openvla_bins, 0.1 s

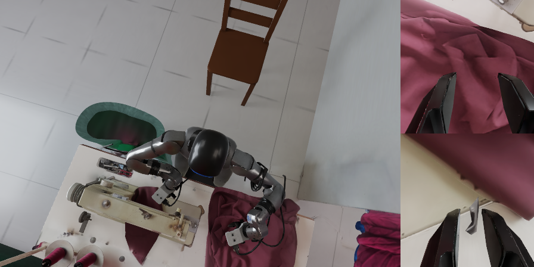R -166 290 1153, -33 59 73, -76 -63 17, 20. L 131 412 1021, -50 34 80, -30 -93 21, 40. Camera 1201, 0 -23 -97

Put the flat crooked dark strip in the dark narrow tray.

127 128 128 129 128 127 0 128 128 128 128 128 128 126
